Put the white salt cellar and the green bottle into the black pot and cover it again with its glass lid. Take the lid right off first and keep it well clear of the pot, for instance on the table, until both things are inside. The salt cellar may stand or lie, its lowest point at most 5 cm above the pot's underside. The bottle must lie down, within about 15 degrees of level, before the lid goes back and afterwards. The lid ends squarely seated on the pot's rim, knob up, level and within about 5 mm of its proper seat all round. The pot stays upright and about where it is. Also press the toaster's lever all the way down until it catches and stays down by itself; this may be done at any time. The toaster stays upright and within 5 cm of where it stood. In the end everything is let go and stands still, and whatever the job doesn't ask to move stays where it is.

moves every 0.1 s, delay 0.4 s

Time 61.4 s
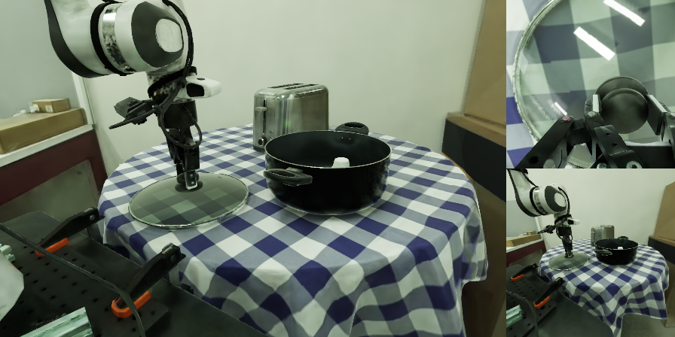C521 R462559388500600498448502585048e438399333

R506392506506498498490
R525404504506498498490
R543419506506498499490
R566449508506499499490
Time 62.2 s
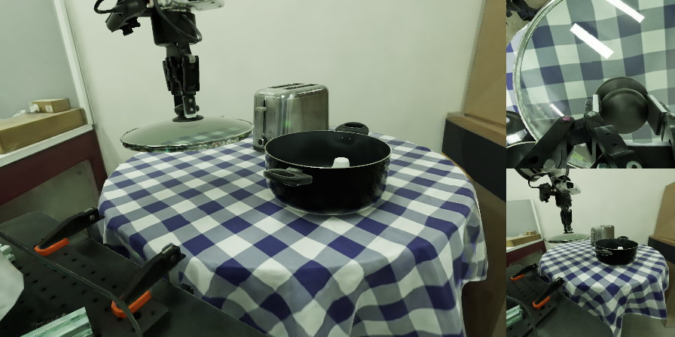C521 R469522386500600494448505585048e418390306

R601513521502497499490
R603514522503497499490
R603514522503497498490
R590520521503497498490
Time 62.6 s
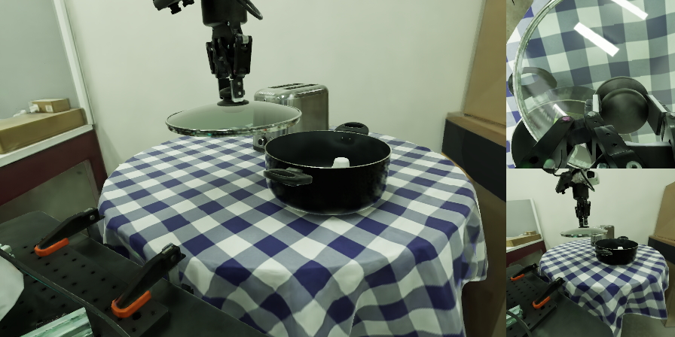C521 R492518384499600497450502587048e424391309

R574526521503497499490
R549520521503497499490
R530512522504497499490
R518502522504497499490
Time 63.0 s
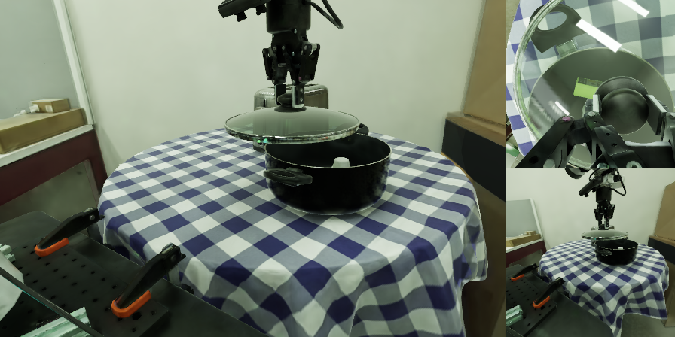C521 R518522384499600497450502587048e439395320

R513495521505497498490
R510493519505497498490
R509493518505498498490
R507495516505498499490
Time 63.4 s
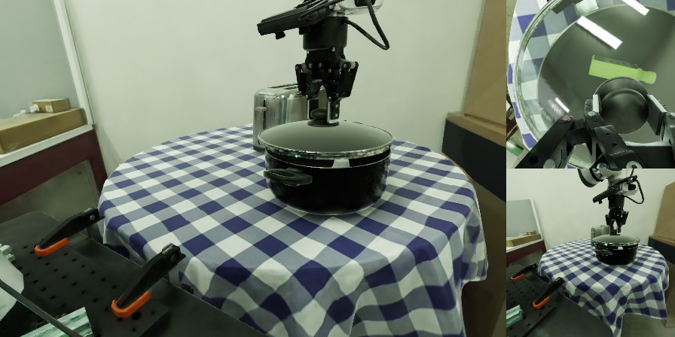C521 R531529384498600495449503586048e450400327

R505498512504499499490
R503501507
R503503503
R502503500
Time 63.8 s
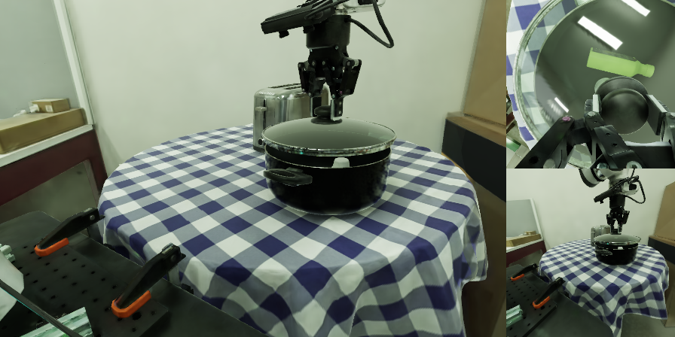C521 R532528387499600497448502585048e451401328

R501502499
hold
hold
hold
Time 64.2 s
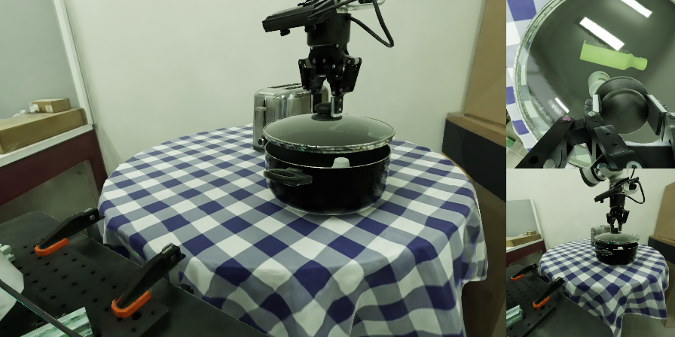C521 R533527390499600499447500585048e451401328

hold
R498499499
R498508499
R497517498
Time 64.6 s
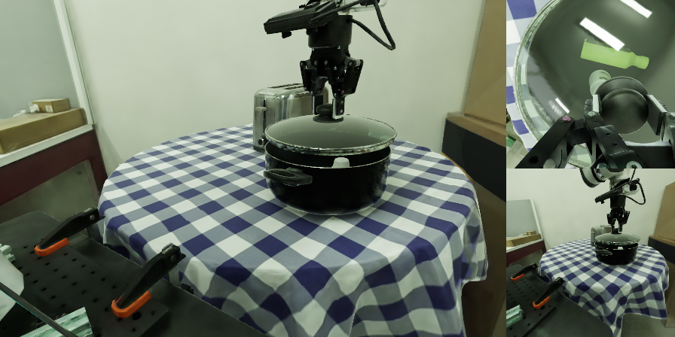C521 R534528390500600500447500585048e451402328

R497517498
R497514498
R497508498
R498503499
R498503499
R499505499
R499508499
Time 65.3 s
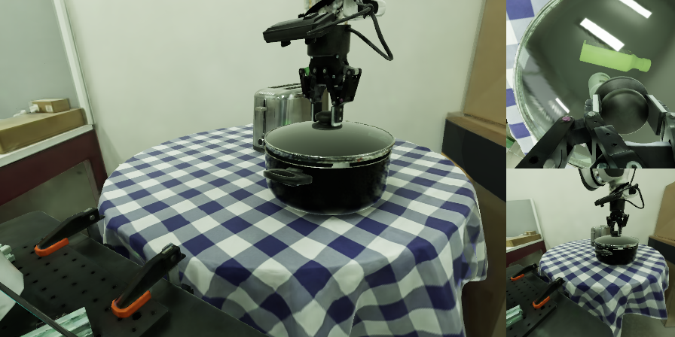C521 R533532389500600500447500585048e453403329

R499510499
R499511499
R499511500
R500507500
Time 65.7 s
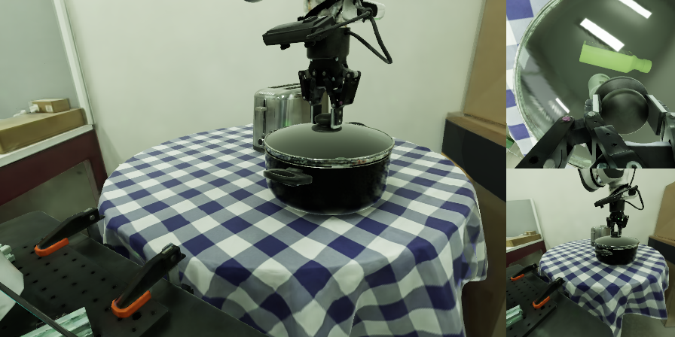C521 R533532389500600500447500585048e453403330

R500505500
R499505500
R499505500
R499505500
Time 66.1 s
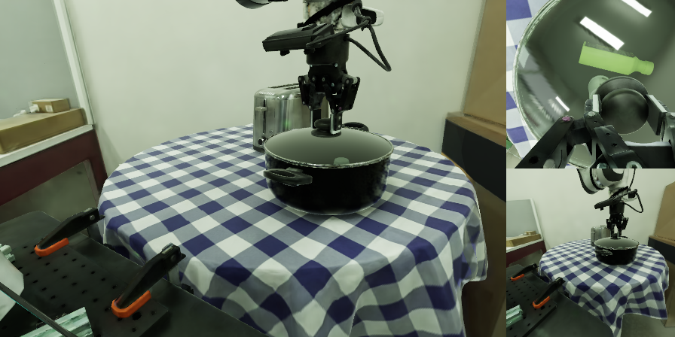C521 R533535389500600500447500585048e454403330

R499505500
R499505500
R499505500
R499504499
R499504499
R499504499
R499503499
R499503499
R499503499500500501528
R499503499500500501528
R499503499500500501528
R499502499499500500527
R500499499499500500519
R501495500500500500510
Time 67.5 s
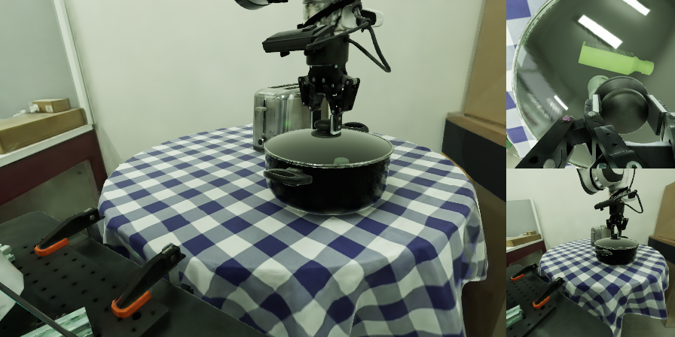C521 R533535389500600500447500585048e454404330

R500476502
R499458503
R487443518502498497500
R474434531503497495500
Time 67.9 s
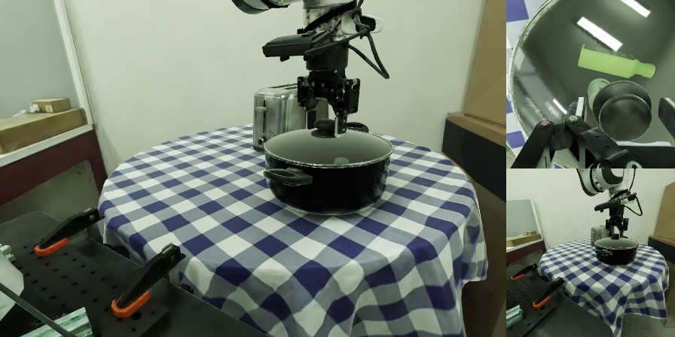C521 R533537389499600500448500585075e454404331

R458445546504496493500
R446460554504496492500
R440477557504496490460
R443487558505496488460
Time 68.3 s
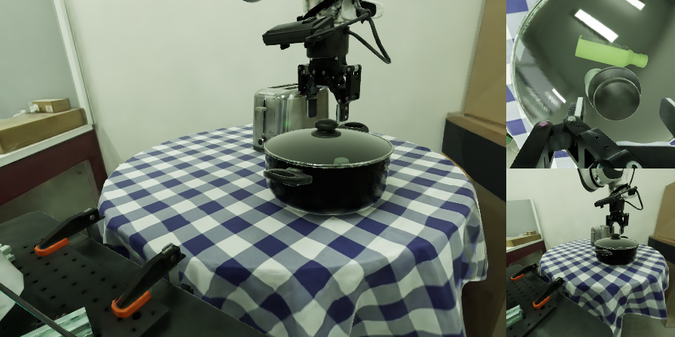C521 R533530393502600503446499584076e452402329

R446492557506496487460
R448492557507496487460
R451491557507496487460
R453490558507497487460
